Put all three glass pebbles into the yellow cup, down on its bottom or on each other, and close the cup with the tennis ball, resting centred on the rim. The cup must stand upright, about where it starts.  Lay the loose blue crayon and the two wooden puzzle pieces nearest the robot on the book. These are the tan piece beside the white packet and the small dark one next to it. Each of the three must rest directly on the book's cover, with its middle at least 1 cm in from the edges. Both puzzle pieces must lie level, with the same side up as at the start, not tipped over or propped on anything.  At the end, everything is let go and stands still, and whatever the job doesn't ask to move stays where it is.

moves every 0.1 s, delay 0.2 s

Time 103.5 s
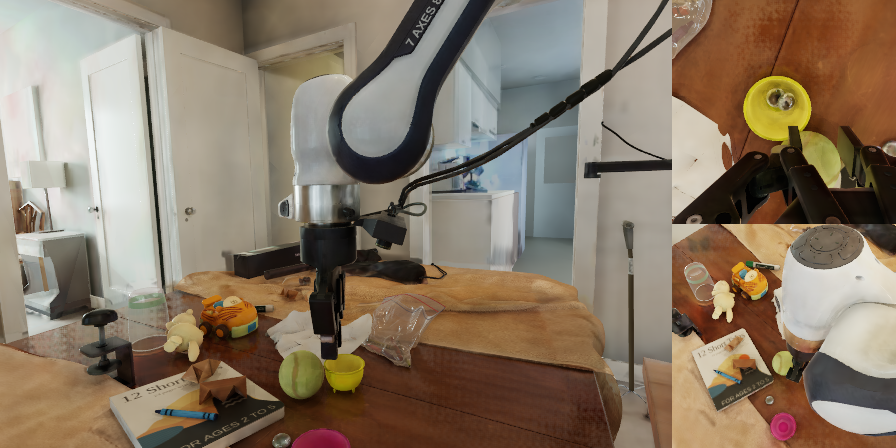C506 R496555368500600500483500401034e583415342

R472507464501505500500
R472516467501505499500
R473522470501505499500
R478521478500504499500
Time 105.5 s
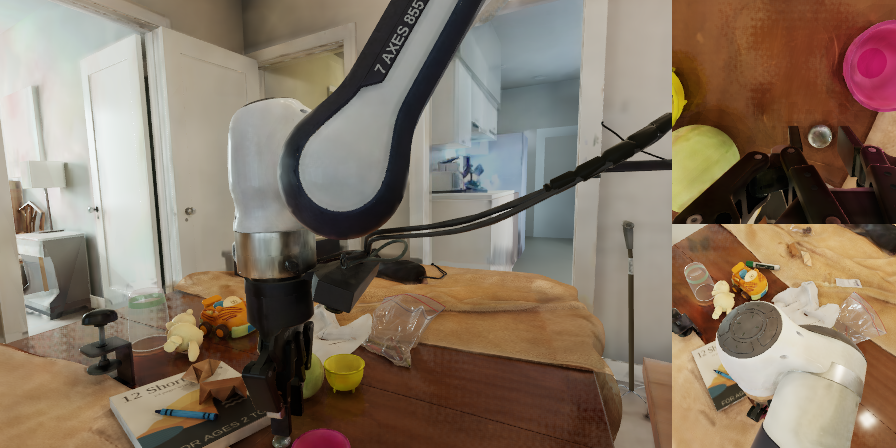C506 R484567349502600500471500404034e570424337

R493505497
R495505498
R497503499
hold
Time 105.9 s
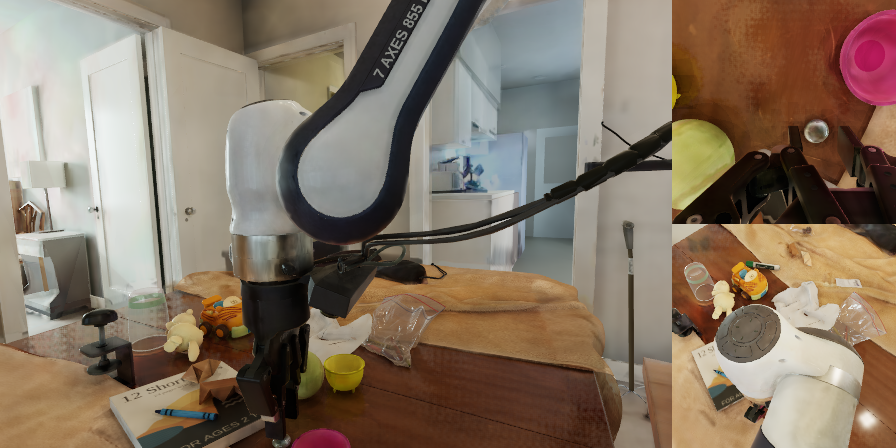C506 R483567348500600500471500404034e569424337

hold
R501498501
R501498501
R502499501
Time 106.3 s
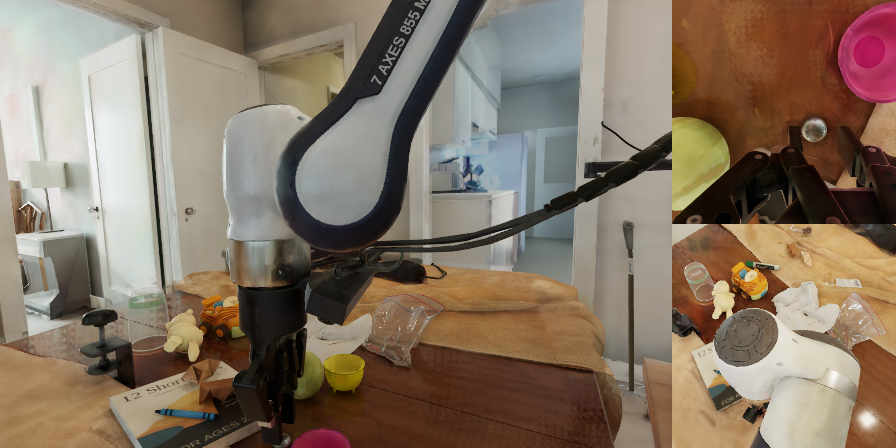C506 R482568348500600500471500404034e568425337

R502499501
R502499500
R502499500
R502499501
R502499500
R501502500
R500505500
R499508500
R499508500
R500511500
R499512500
R500511500
R501509500
R500506500
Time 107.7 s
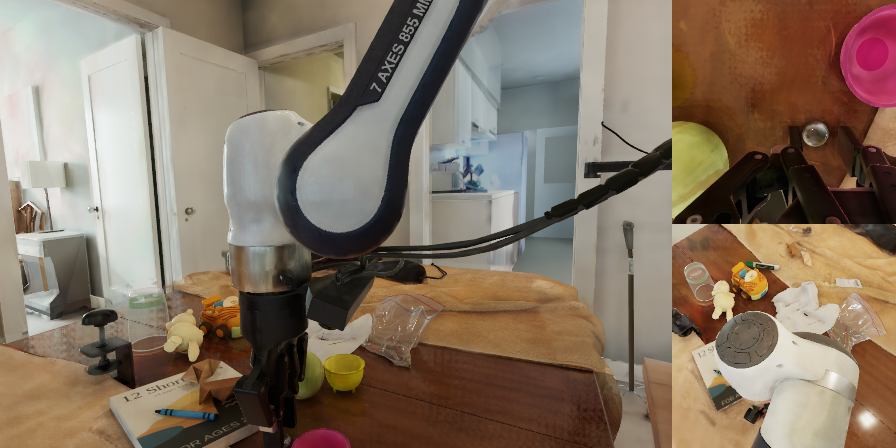C506 R482570348500600500471500404034e568426337

R500505500
R500504500
R500504500
R500504500
R500503500
R500503500
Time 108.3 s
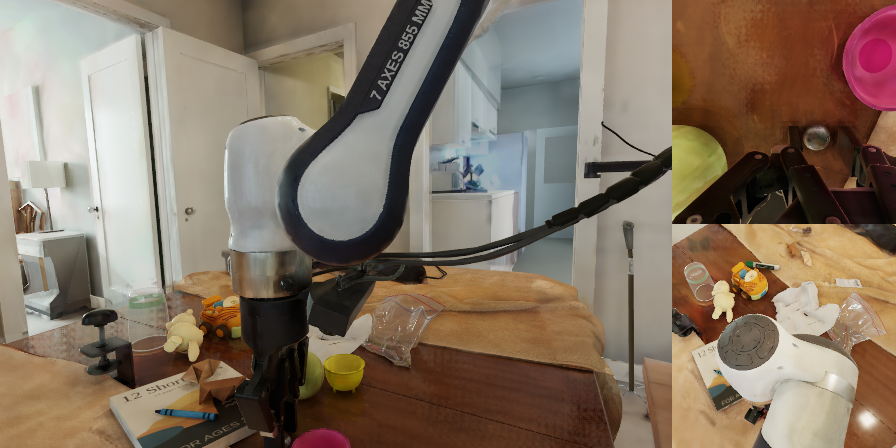C506 R482571348500600500471500404034e567427337

hold
hold
hold
R500499500499500500466
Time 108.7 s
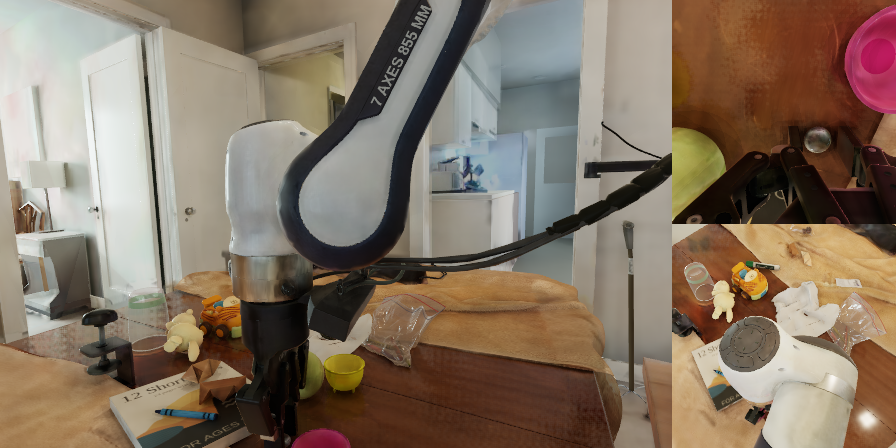C506 R482572348500600500471500404034e567427337

R500499500499500500466
R501499500499500500470
R501500500499500500481
R501500500499500500481
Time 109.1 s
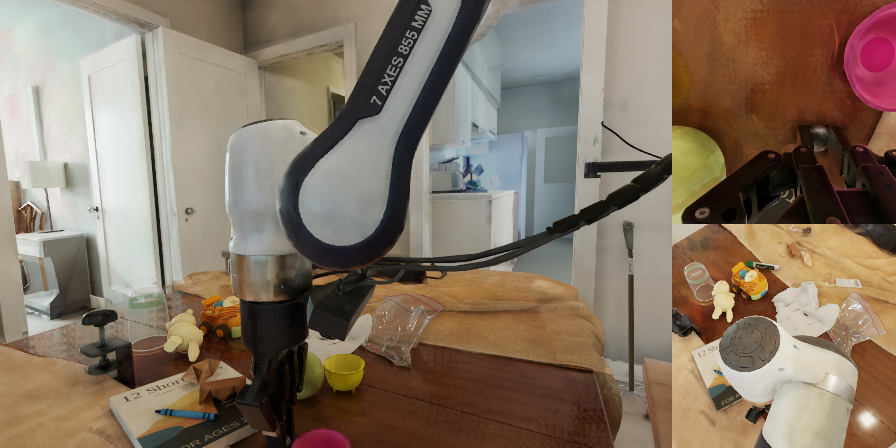C506 R482572348500600500471500404020e567427337

R501500499499500500481
hold
hold
hold
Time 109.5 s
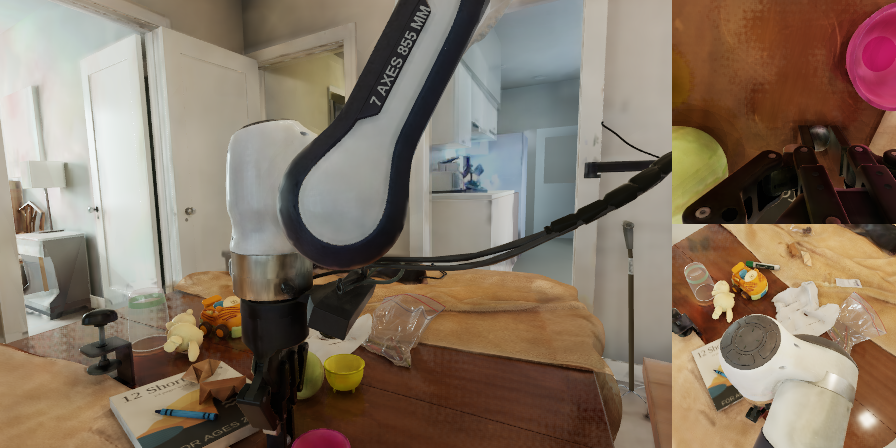C506 R482572348500600500471500404019e567427337

hold
R501492499
R501485499
R503472502500498500490
R505460505500496500490
R511454512500495499490
R516452518500494498490
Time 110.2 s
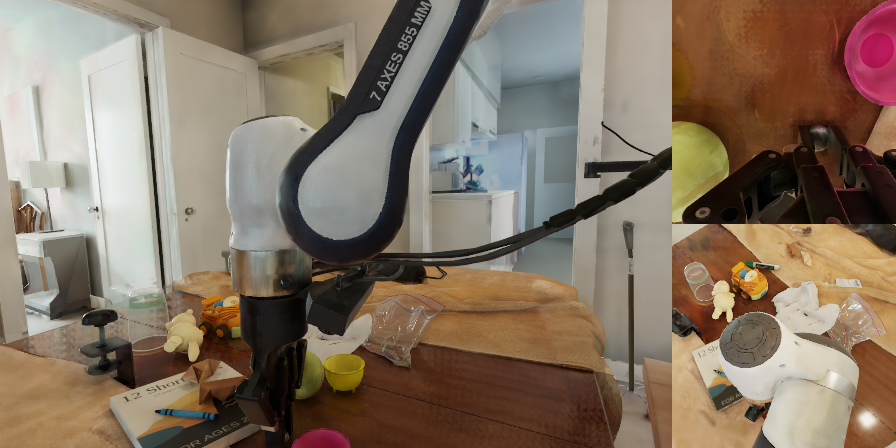C506 R481570348499600500471500404019e568426338

R522458526500494498490
R526465530500494498490
R528474534500494499490
R529480536500494499490
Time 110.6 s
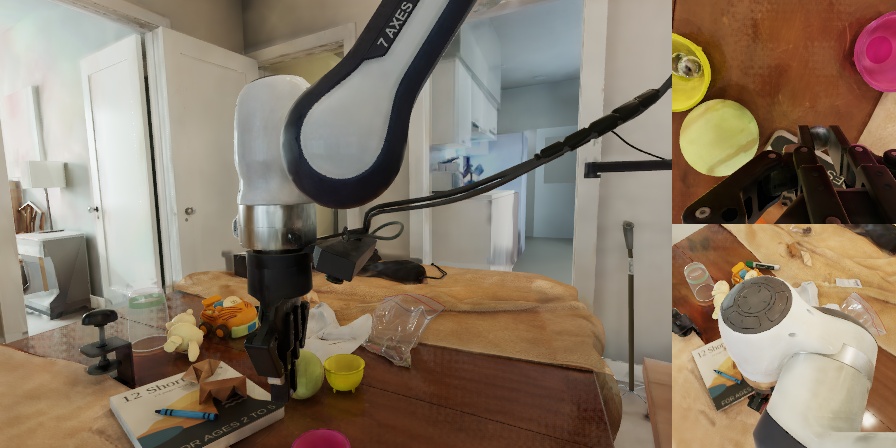C506 R484559354499600500475500403019e575421339

R530486537500494499490
R529489537500494499490
R528494536500494499490
R525498533500495499490
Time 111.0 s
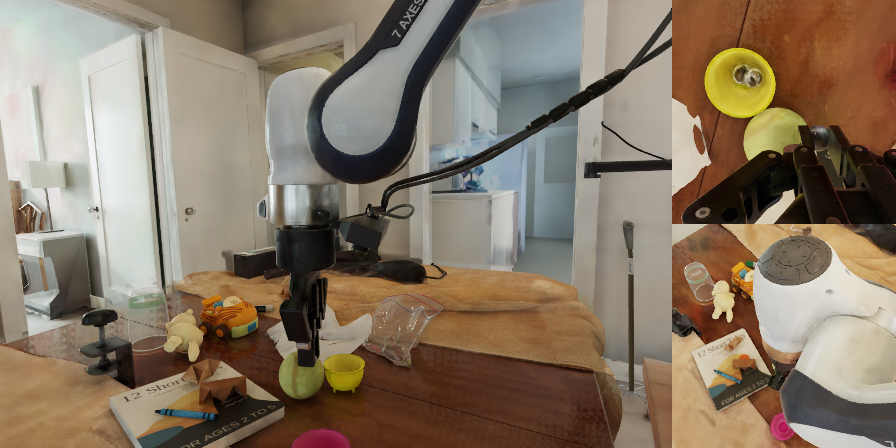C506 R491555365499600500480500402019e581417342

R518498524500496500490
R512503518500496500490
R508505513500496501490
R506507511500496501490
